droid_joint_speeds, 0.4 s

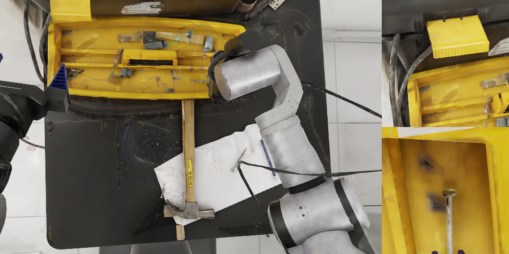R joints -50 -16 24 -51 -32 71 23, 475 -141 30, 16 3 -99, -99 2 -16, 16. L joints -9 8 7 -138 14 83 91, 444 214 286, 82 -13 -56, -14 -99 2, 103. Camera 302 4 847, 6 -11 -99, 0 -99 11

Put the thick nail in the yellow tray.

[0.16, -0.17, 0.00, -0.71, -0.01, 0.45, 0.17, 0.83, 0.00, 0.00, 0.00, 0.00, 0.00, 0.00, 0.00, 0.00]
